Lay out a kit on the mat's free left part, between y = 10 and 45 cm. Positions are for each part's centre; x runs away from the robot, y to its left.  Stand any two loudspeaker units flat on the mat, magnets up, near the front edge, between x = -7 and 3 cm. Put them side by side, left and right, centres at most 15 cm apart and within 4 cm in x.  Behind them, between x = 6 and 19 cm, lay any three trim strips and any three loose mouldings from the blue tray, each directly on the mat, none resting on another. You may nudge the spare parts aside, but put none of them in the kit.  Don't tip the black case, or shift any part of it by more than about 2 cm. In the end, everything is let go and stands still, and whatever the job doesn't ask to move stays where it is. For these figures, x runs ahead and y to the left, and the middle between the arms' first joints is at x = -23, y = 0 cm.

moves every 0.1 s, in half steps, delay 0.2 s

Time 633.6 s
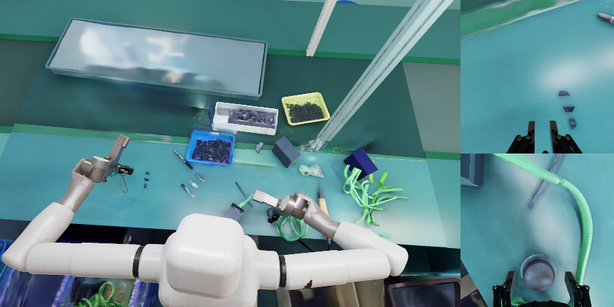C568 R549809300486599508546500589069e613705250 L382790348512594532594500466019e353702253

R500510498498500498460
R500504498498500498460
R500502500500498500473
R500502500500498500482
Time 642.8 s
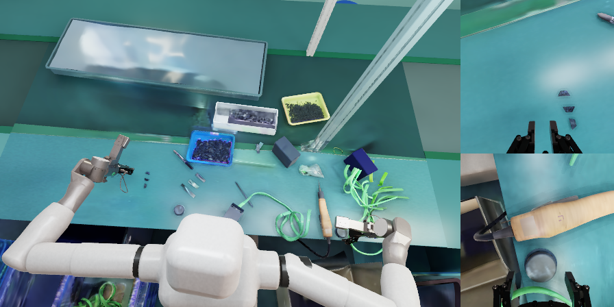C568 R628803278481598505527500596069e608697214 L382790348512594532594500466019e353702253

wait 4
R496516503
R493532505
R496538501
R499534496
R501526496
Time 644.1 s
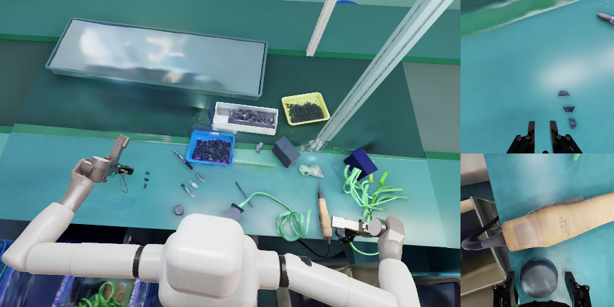C568 R627811279481598505526500596058e610698218 L382790348512594532594500466019e353702253

R502502498500500498483
R502502498500500498484
R502502500500500500484
R500498500e501490504
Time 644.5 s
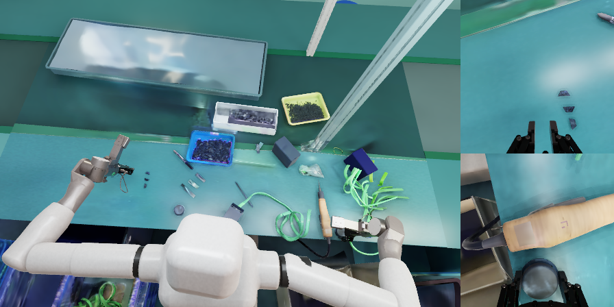C568 R627811279481598505526500597050e610698219 L382790348512594532594500466019e353702253

R500492500e500488500
R496474501
R492458501
R492456503
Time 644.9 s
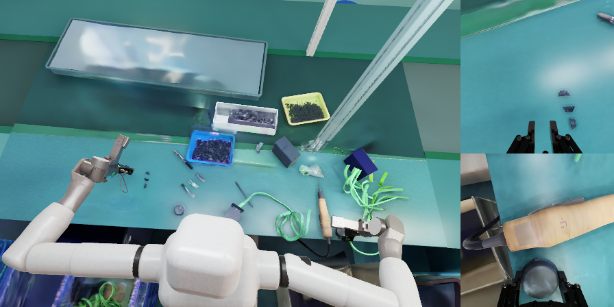C568 R627810279481598504526501597049e610697218 L382790348512594532594500466019e353702253

R493458507
R497474505
R501490504
hold
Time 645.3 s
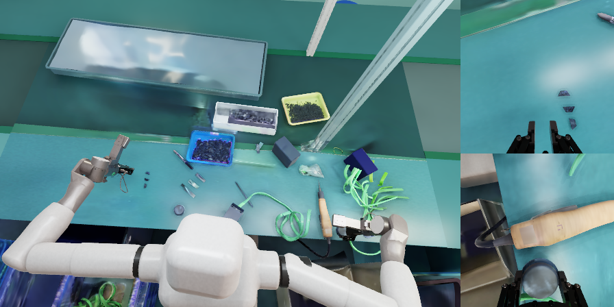C568 R625801279481598504526501597049e608695214 L382790348512594532594500466019e353702253

hold
R494482513
R488466526
R467450562
R448444587
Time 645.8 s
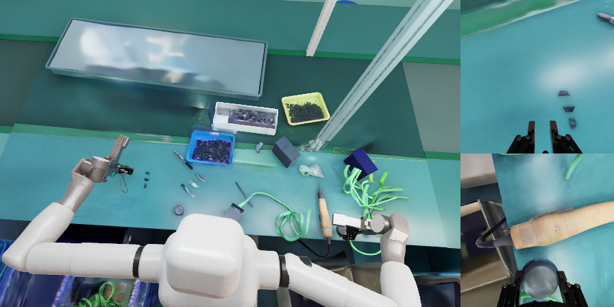C568 R624798281481598504526501597049e609695215 L382790348512594532594500466019e353702253

R427446606e517500546
R419452605504496501490e518502556
R406464589501494504490
R397468584503494506490
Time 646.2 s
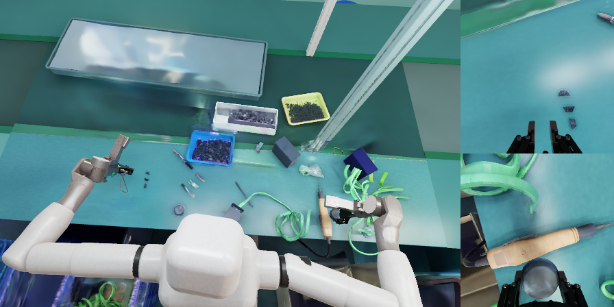C568 R611788300481598505527500596049e611697221 L382790348512594532594500466019e353702253

R386472576503496506490
R380476564503496506490
R372484551503494508490
R369488544503494508490
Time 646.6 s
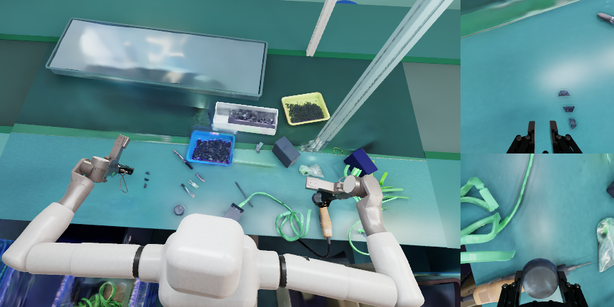C568 R590782314478597505526501597049e613700233 L382790348512594532594500466019e353702253

R366492534503494506490
R365492528505494503490
R364494522502494502490
R361494519
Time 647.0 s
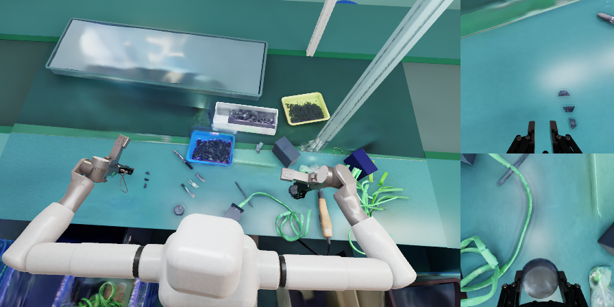C568 R563781321474596506524501597049e613705246 L382790348512594532594500466019e353702253

R361496515502494502490e477548590
R360496513502494502490e468554596
R357502503501494504490
R359502501500494502490
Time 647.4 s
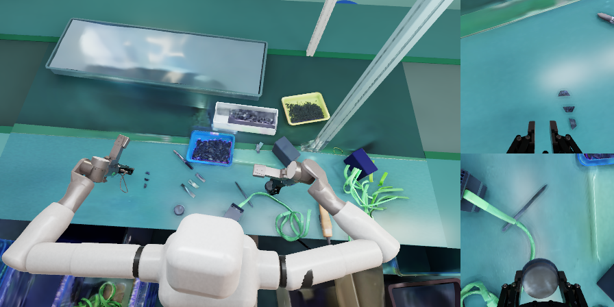C568 R540780325474596506523500597049e610711261 L382790348512594532594500466019e353702253

R360504494
R357506491
R366514485502494500490
R369520487503496495490e404444613
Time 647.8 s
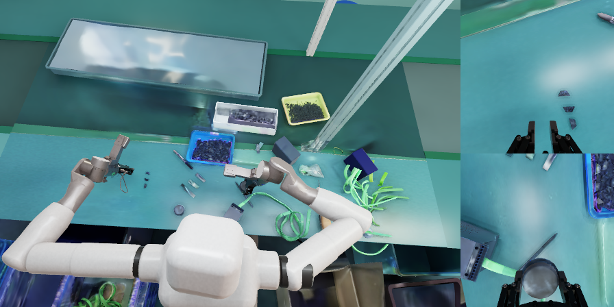C568 R508781323471596504521502598049e597717284 L382790348512594532594500466019e353702253

R364532470503494495490e388476602
R367540459503494495490e383512582
R377550445500494498490
R388558440
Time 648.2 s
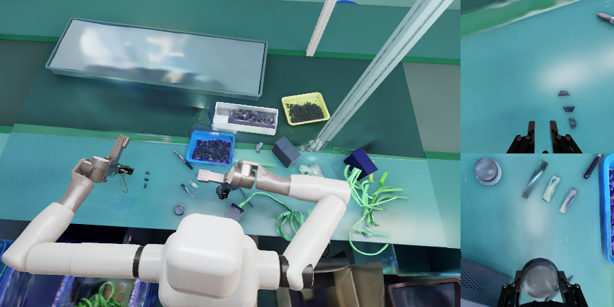C568 R482786319473596506520500598049e579714300 L382790348512594532594500466019e353702253

R397568434497498496490
R403574431497498492490e380534524
R429572442494496489490e392506522
R459562466500496486490
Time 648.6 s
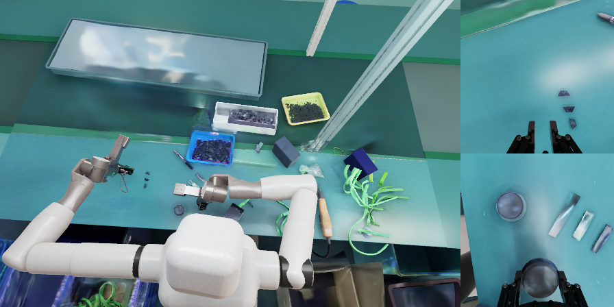C568 R461799306474597504519501598049e558724307 L382790348512594532594500466019e353702253

R478546487501500492490
R488538488e467486507
R497522496500500498516e477468511
R503506506504498497516
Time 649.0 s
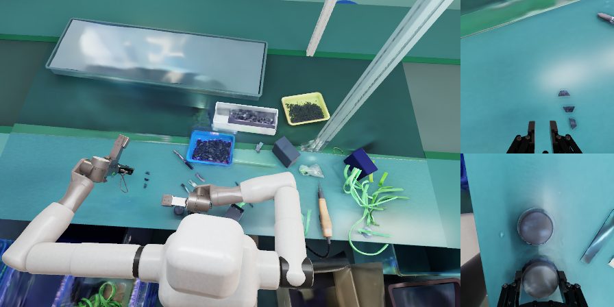C568 R455809301480598503518501598049e545726309 L382790348512594532594500466019e353702253

R501500506502500500513
Re494488503
Re494488503
R503500504
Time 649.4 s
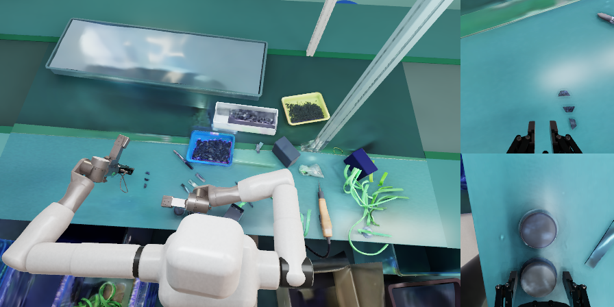C568 R455810301481598503518501598063e543722310 L382790348512594532594500466019e353702253

hold
hold
R502484502
R503466504
R511436519503504510500
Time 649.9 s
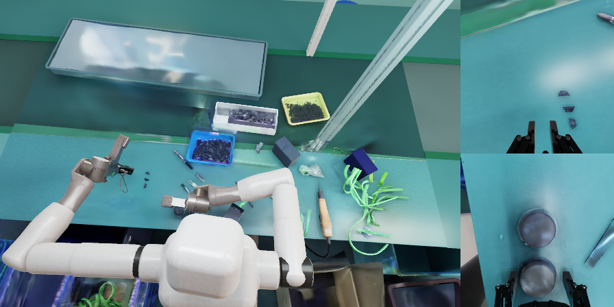C568 R455809301481598502518501598063e544719311 L382790348512594532594500466019e353702253

R520414527507510519500e566438506
R530404536506512515500e569424504
R536404541505510509500
R526422537505508507500
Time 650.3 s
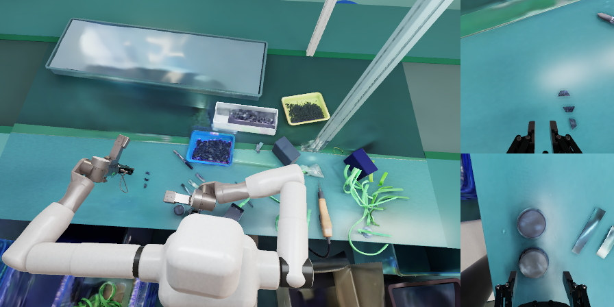C568 R459795304473596505523501597063e552712312 L382790348512594532594500466019e353702253

R520442527503504504500
R510470515e512458498
R503488508e502470500
R503498504
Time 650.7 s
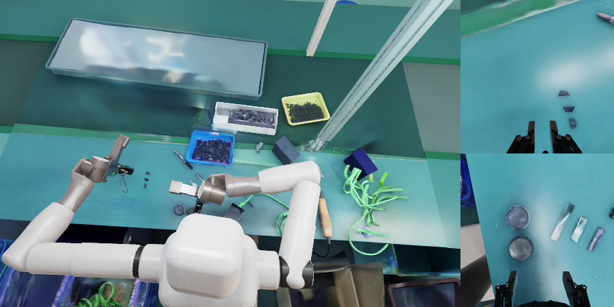C568 R463783309470595507526501597063e560703311 L382790348512594532594500466019e353702253

hold
hold
hold
hold
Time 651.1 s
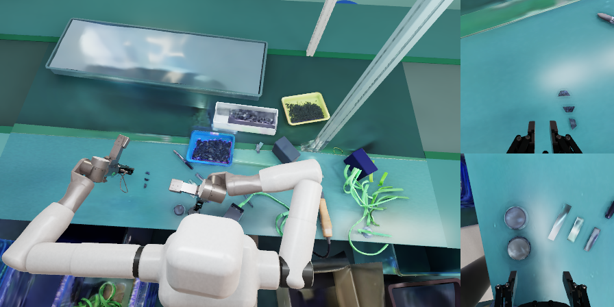C568 R463782310470595508526500597063e560701311 L382790348512594532594500466019e353702253

hold
hold
hold
hold
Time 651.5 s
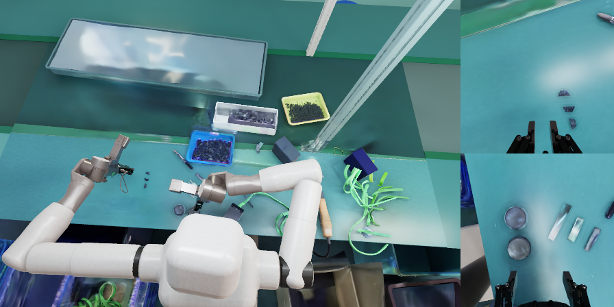C568 R463782310470595508526500597063e560700311 L382790348512594532594500466019e353702253

hold
hold
hold
hold
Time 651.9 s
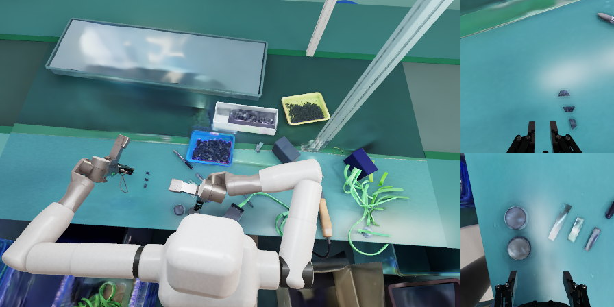C568 R463782310470595508526500597063e560700311 L382790348512594532594500466019e353702253

hold
hold
hold
hold
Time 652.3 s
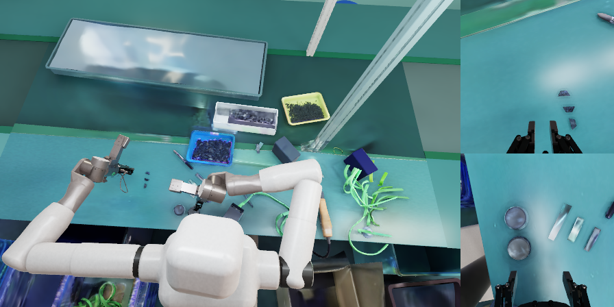C568 R463782310470595508526500597063e560700311 L382790348512594532594500466019e353702253

done
